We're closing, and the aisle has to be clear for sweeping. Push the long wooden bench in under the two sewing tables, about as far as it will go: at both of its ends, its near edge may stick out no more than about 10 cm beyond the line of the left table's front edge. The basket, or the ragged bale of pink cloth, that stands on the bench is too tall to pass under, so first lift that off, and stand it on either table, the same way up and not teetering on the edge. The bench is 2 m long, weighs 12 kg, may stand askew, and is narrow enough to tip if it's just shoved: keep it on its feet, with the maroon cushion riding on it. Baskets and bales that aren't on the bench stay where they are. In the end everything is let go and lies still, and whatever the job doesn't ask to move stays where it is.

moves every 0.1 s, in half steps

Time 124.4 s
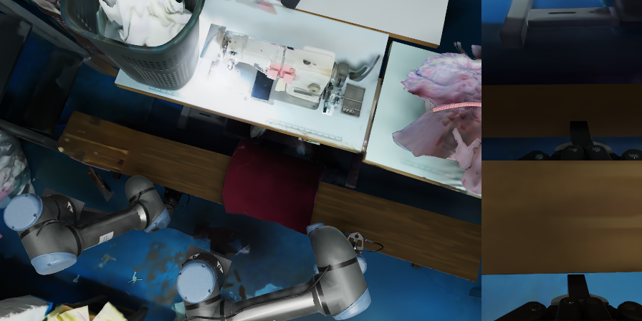C578 R617939241514597522595494470000 L421999332523557579596500472000

R499500487
R497502488
R500500489
R499500494
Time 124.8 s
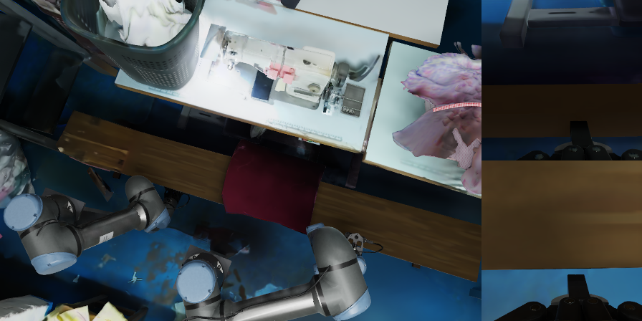C578 R617939240514597522595493470000 L421999332523557579596500472000

R499500494
R501502497
R504502500 L503500503502500499500
R504500505 L504498505
R501502506 L503496507
R500500509 L503494507
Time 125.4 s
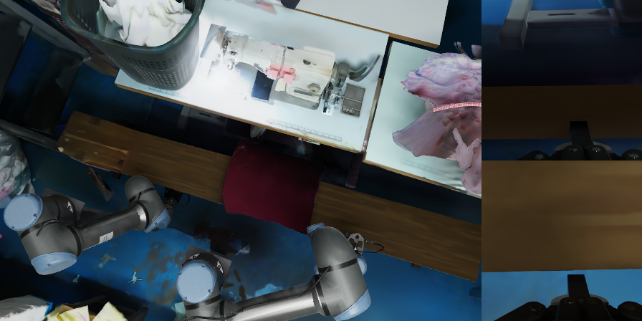C578 R618939240514596522595493470000 L421999332523557579596500471000

R501498513 L503492512
R502496514 L506492515
R505494515 L506492519
R506496519 L508492518
